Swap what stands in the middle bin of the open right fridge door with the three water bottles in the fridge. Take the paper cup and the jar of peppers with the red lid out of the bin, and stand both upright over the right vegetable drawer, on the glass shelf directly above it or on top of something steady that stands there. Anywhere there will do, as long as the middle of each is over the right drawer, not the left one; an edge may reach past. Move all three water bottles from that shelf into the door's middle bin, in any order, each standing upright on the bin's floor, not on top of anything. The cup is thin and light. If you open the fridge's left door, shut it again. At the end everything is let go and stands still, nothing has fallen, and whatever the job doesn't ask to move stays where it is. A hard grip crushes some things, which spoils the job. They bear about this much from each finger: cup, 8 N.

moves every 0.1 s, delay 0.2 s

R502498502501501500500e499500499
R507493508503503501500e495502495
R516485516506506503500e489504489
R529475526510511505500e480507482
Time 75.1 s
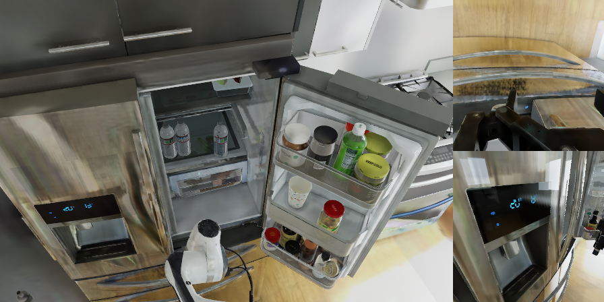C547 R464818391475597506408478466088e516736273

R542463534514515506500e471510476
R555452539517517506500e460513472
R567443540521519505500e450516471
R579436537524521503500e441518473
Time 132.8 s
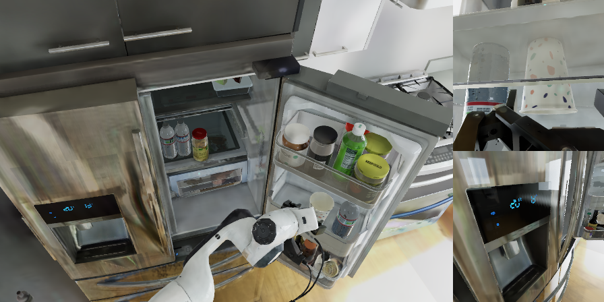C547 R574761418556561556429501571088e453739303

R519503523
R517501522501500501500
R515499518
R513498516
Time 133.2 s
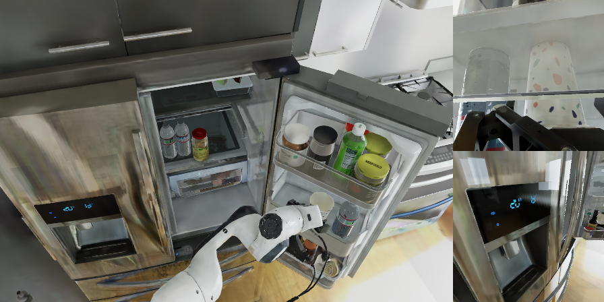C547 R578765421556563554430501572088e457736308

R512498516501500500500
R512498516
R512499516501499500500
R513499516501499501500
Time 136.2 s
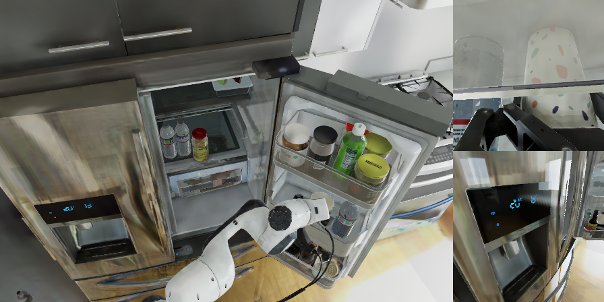C547 R584766428555564554430500571077e464732313

hold
hold
hold
R501498502
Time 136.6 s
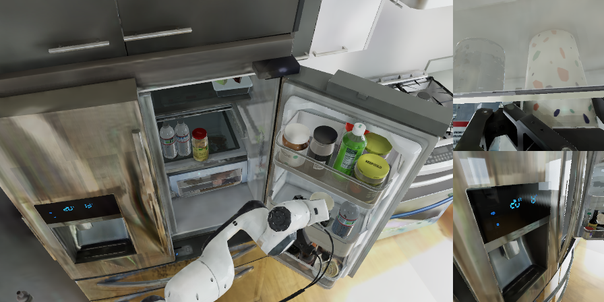C547 R584767427555564554430500571078e464732313

R502497503
R503496504
R504495505
R504495505
R504495505
R504495505
R504495505
R504496505
R504498504
R503501503
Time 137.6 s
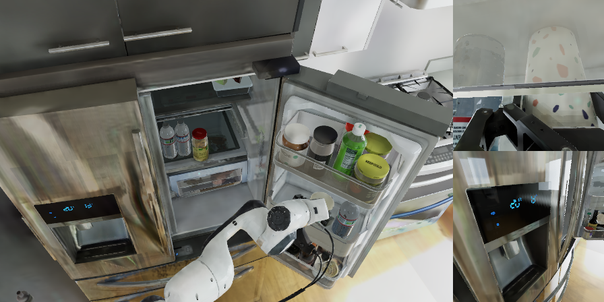C547 R584765428556563554430501571078e464732313

R501502502
hold
hold
hold
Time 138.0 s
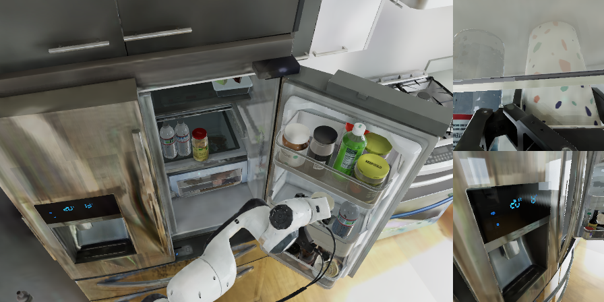C547 R585765429555563554430500571078e465731314

R498500499
R499500498
R499500498
R499500498
R499500498
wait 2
R500494499
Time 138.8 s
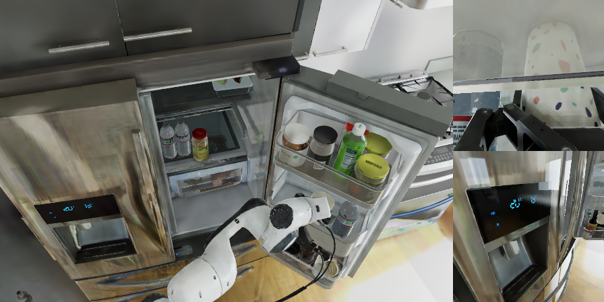C547 R585765429555564554430500571078e466731314

R501488500502501498500
R500482499503501497500
R498478498504501496500
R490473492506501494500
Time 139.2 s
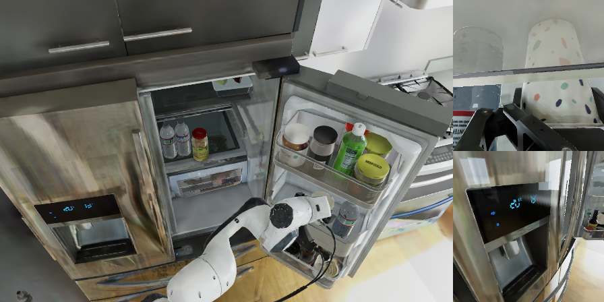C547 R585764429555563554430500571078e465731314

R483468487509501492500
R478463484508498493500
R474462483506494496500
R474462484502490500500
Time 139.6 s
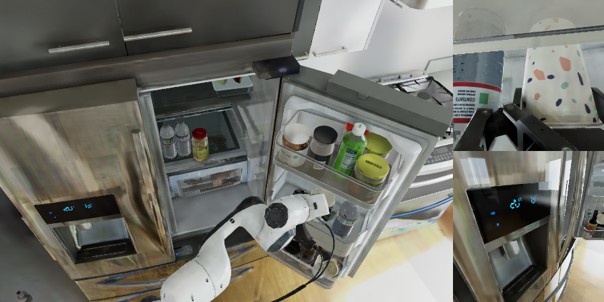C547 R584757428558559555430502572078e462733313

R475463485498486504500
R480466491497486506500
R485470497496486506500
R491482503498489505500
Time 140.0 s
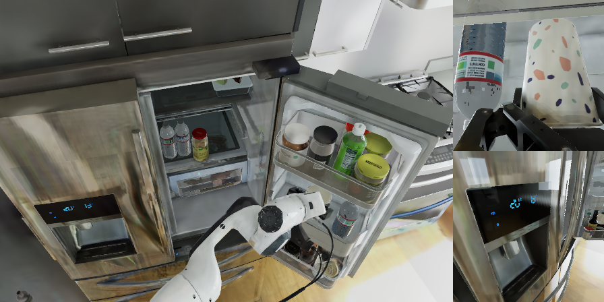C547 R577745422557557559427502568078e458736306

R496492507499492503500
R499499510500494502500
R500503510501495502500
R500503509501496502500
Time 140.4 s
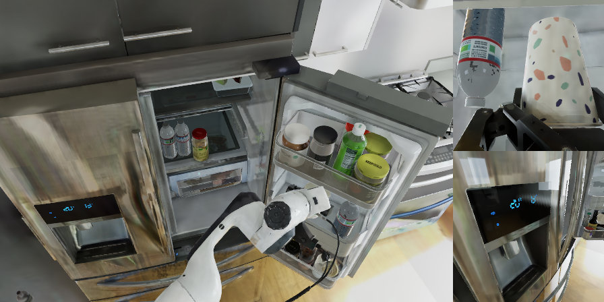C547 R574737419549561562421502561078e459735303

R499501508501496502500
R499500507501497501500
R500499505501497501500
R500499503
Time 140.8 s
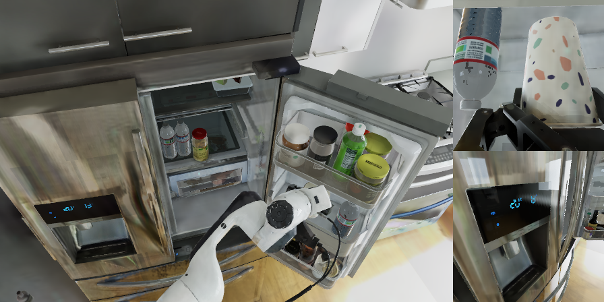C547 R574738421548562562420501560078e461734303

hold
hold
hold
hold
